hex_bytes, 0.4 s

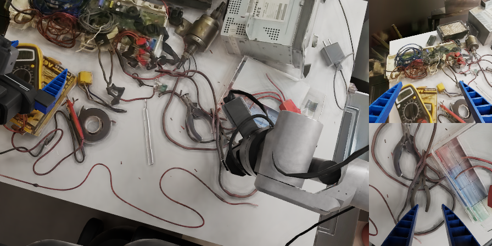R 122 938 98, -11 98 18, 87 0 48, 42. L -267 807 243, 40 61 69, 86 1 -50, 102. Camera 1000, 0 99 16, 100 0 0

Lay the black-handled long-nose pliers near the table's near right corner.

7FC7F480A7D1803802959800800800800800800000
